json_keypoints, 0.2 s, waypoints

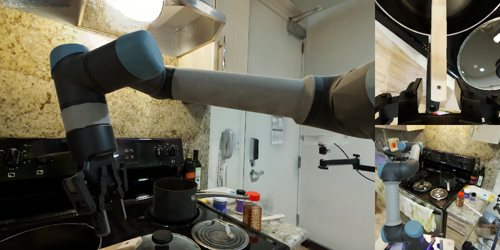R 400 503 242, -24 -21 -95, 67 -75 0, 40. Camera 61 598 400, 80 -59 2, -59 -80 4
{"arm": {"points": [428.3, 528.0, 355.8, 380.0, 525.1, 242.0, 419.8, 480.6, 241.9]}}

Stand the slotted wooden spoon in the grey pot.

{"arm": {"points": [428.9, 528.5, 361.9, 380.5, 525.6, 248.2, 420.4, 480.9, 248.1]}}
